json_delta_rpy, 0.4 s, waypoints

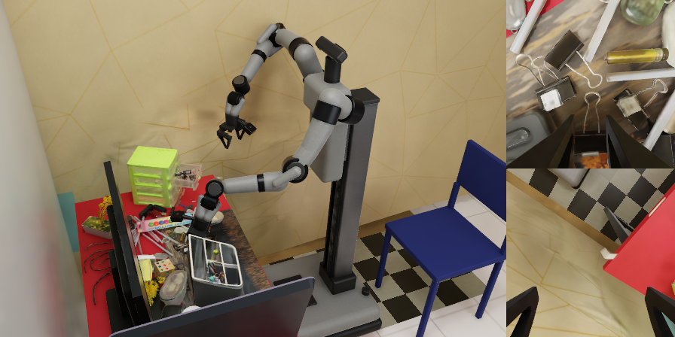R 300 -232 190, -1 1 -100, 82 57 0, 89. L 580 136 23, 29 -16 -94, -52 -85 -2, 25. Camera 845 1494 1289, -29 -77 -56, -94 35 0

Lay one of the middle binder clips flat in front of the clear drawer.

{"right": {"grip": 1.00}, "left": {"position": {"x": 0.0, "y": 0.0, "z": -11.4}, "rotation": {"roll": -0.1, "pitch": 0.3, "yaw": 0.0}, "grip": 0.29}}
